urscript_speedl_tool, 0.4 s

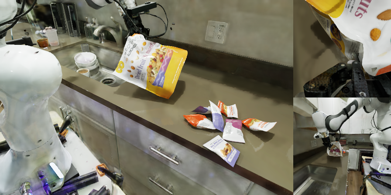R -12 316 829, 37 89 -26, -74 11 -67, 5. Camera 493, 0 58 82, 100 -1 0

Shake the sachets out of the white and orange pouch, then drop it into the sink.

speedl(in_tool([-0.094, -0.052, 0.079, 0.11, 0.52, -0.44]), a=5)
rq_move(255)
